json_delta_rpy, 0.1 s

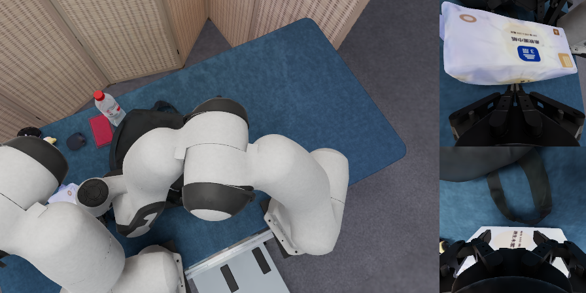R 258 368 47, 10 36 -93, -99 -8 -14, 85. L 240 502 61, -28 -44 -85, -93 -10 35, 1. Camera 26 0 1036, 26 -11 -96, -38 -92 0

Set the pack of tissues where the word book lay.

{"right": {"position": {"x": 0.1, "y": -2.8, "z": 0.1}}, "left": {"position": {"x": -0.5, "y": 2.6, "z": -0.1}, "grip": 0.00}}
